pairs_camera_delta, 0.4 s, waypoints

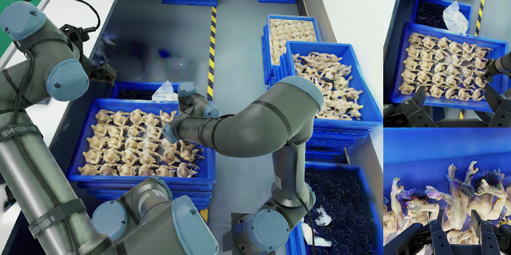R -18 62 1134, 0 70 71, -14 71 -69, 44. L -291 -131 729, 8 22 97, 98 -17 -4, 87. Camera 1600, 0 -50 -87

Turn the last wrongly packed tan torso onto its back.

R: position x=+0 y=+5 z=+3 rotation rx=+0.0 ry=+0.1 rz=+0.0 grip=+1 | L: position x=+0 y=+0 z=+0 rotation rx=+0.0 ry=+0.0 rz=+0.0 grip=-1
